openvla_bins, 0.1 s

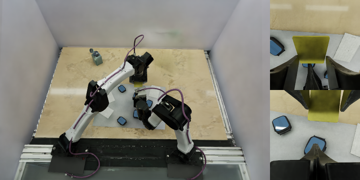R 13 33 1058, -18 -73 66, 98 -13 12, 0. L 20 -52 1047, 2 13 99, 100 -1 -2, 53. Camera 966, 2 -50 -86

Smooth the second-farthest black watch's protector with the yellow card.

127 124 123 128 131 132 0 128 128 128 128 128 128 37
